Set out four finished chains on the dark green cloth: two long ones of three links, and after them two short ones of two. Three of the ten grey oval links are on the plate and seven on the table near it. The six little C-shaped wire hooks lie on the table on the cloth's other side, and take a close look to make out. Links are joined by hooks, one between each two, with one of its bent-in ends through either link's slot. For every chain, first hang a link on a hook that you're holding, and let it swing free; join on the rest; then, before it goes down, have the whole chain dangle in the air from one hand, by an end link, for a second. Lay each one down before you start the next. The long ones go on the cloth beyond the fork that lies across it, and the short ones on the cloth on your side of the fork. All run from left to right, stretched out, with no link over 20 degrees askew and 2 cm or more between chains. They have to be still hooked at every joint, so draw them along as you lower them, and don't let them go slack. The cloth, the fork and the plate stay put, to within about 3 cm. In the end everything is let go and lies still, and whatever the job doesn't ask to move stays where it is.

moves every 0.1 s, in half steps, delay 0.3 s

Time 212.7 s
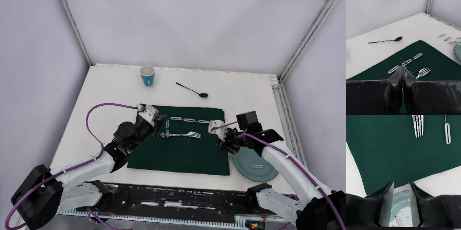C557 R556701345451582530531483594028 L494675366565502576576499435001

R583524450477482465500
R585526451476480462500
R575522454477484468500
R578524454475484463500
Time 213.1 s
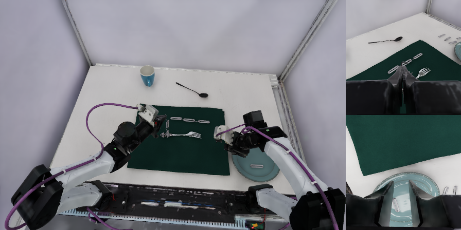C557 R565705342461589522523486596028 L494675366565502576576499435001

R583530450472482461500
R567526451474486468500
R570532447472486464500
R564532445471486463500
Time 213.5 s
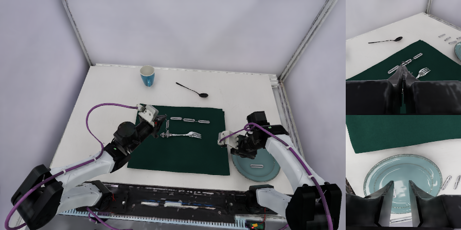C557 R576709340475596516514487598028 L494675366565502576576499435001

R554528448471488468500
R549530452475492476505
R541528459482496487505
R536530462484498491500
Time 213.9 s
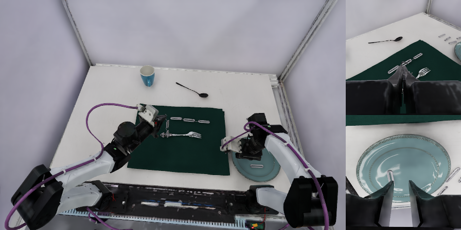C557 R585714338491599509506492600028 L494675366565502576576499435001

R528526466486498495500
R520522470487498498500
R516518472487498498500
R515518471487500498500
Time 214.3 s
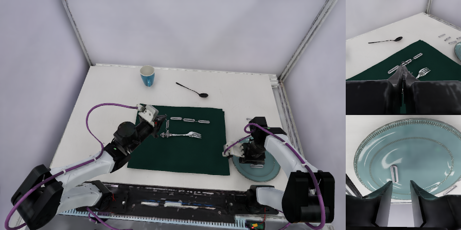C557 R591719336499600504503496600032 L494675366565502576576499435001

R513518470487500498500
R514518468486500499500
R511514468487500500500
R509508469487500500500
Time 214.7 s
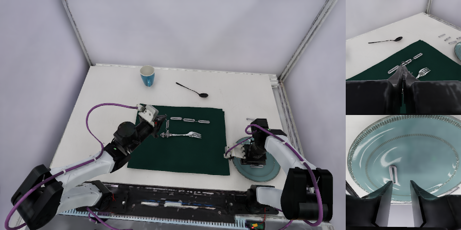C557 R593721336500600504502496600032 L494675366565502576576499435001

R503504470487500500500
R501502468487500500500
R500502467486502502500
R500502467486502502500
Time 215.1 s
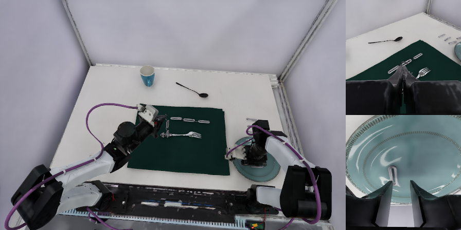C557 R595723336500600504502496600032 L494675366565502576576499435001

R500502467486502502500
R499502469486500502500
R498502473489500502500
R498500483492500501500
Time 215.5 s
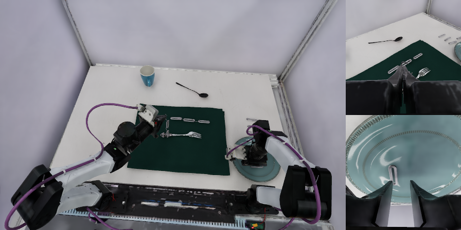C557 R595723335500600503502497600032 L494675366565502576576499435001

R499500492
hold
hold
R501500506
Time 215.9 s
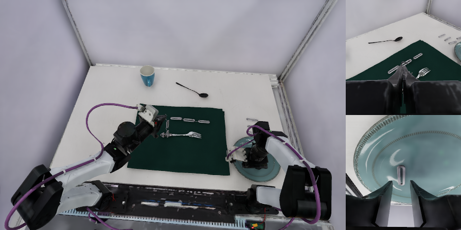C557 R595723332500600498502502600032 L494675366565502576576499435001

R501500506
R501498506
R501498506
R500498503
R500498503
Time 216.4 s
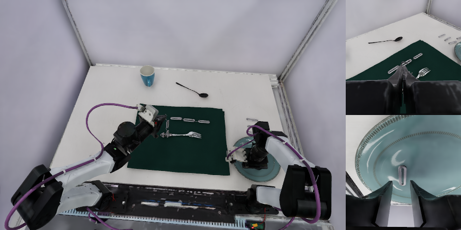C557 R595723332500600498502502600032 L494675366565502576576499435001

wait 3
R499506504
R501514506
R501520506
R501524506
R500524503
R499522502
R500516503
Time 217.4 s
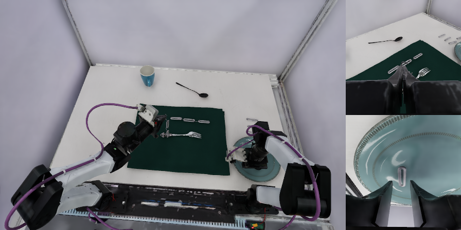C557 R595724332500600497502503600032 L494675366565502576576499435001

R500512503
R500510500503500500494
R500510500503500500494
R500510497501500498488
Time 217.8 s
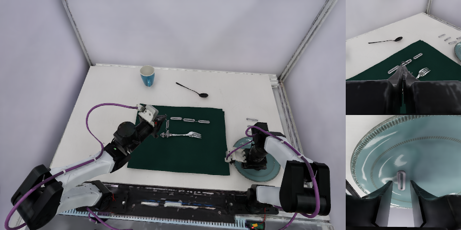C557 R595726332500600497502503600032 L494675366565502576576499435001

R500506500501500498488
R499504502500500500488
R498502496499500502490
R498502493497500500492
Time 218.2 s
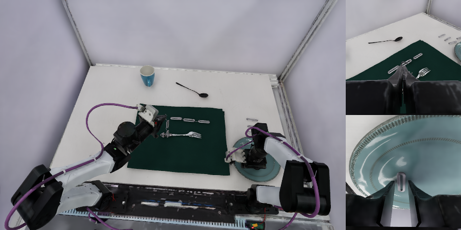C557 R595727333500600499502501600019 L494675366565502576576499435001

R499502492497500500493
R499502492497500500495
R499502492497500500495
R499492492497500500504
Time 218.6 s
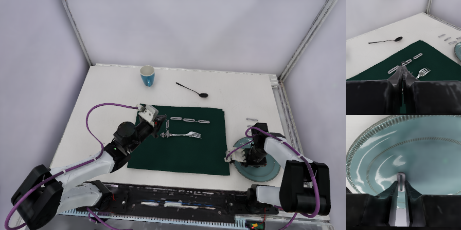C557 R595727333500600500502500600012 L494675366565502576576499435001

R499482492
R499462494
R500442500
R492420511508508513500
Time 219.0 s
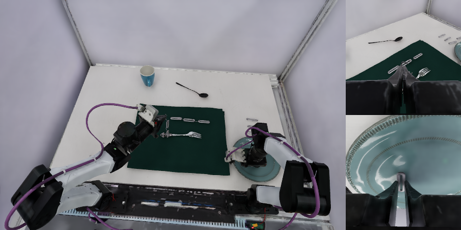C557 R595727333500600499502501600012 L494674366565502576576499435001

R483406522517516528500
R460400523520522540500
R437400520519522547500
R405400523519520552500
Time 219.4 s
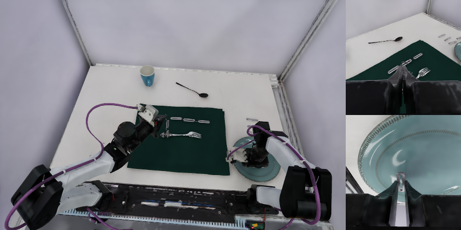C557 R595719332497600500505500600012 L494674366565502576576499435001

R388398526519524554500
R369398531521526556500
R358396535519528557500
R366406534517528553500
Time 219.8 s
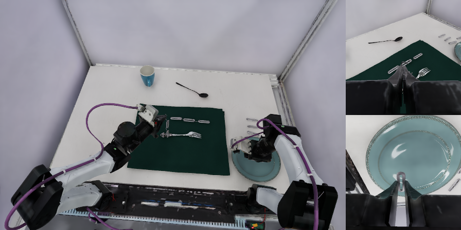C557 R588708334481598508515495599012 L494674366565502576576499435001

R379416537515528546500
R393422542516528542500
R417432543517522533500
R418428548520520533500
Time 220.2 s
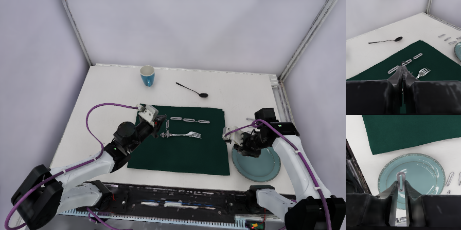C557 R571697336463591517525493597012 L494674366565502576576499435001

R413426552522520534500
R401418555525518537500
R415424553526516532500
R417420557527518533500
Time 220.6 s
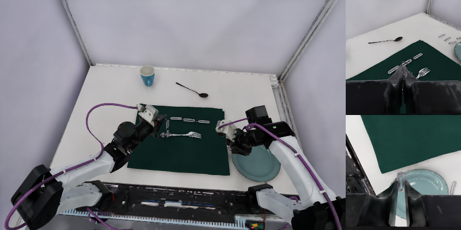C557 R560693338455587521535496594012 L494674366565502576576499435001

R414418560527520533500
R402412564531520536500
R415416559529516532500
R415416563527520533500
